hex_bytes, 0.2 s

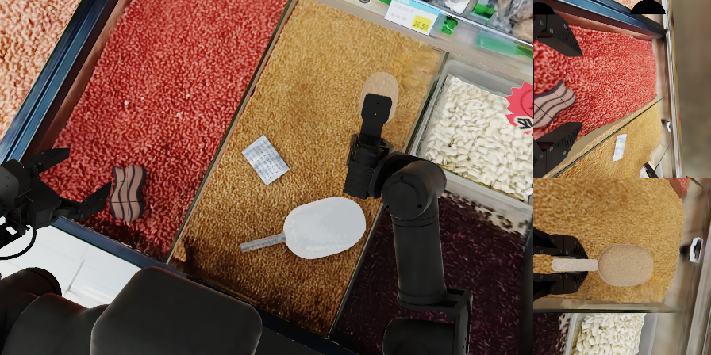R 232 1021 358, 20 84 50, 97 -8 -24, 22. L -344 953 281, 49 57 66, 79 2 -61, 108. Camera 1083, 0 97 26, 100 0 0

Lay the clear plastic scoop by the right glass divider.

94484587A80F7CF89FFFF800800800800800800000
